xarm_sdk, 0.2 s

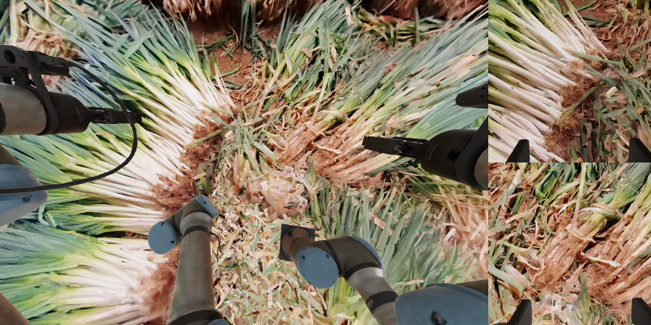R 378 -336 611, 48 1 -88, 1 -100 0, 88. L 374 349 617, 47 2 -88, 2 -100 0, 87. Camera 219 -40 947, 20 10 -98, 14 -99 -7
right.set_servo_cartesian([378.4, -335.6, 611.3, 179.9, -28.4, 0.9])
right.set_gripper_position(850)
left.set_servo_cartesian([374.3, 348.6, 617.4, -179.7, -28.2, 1.3])
left.set_gripper_position(848)

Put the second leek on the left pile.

right.set_servo_cartesian([386.1, -342.5, 606.5, 179.7, -28.4, -0.8])
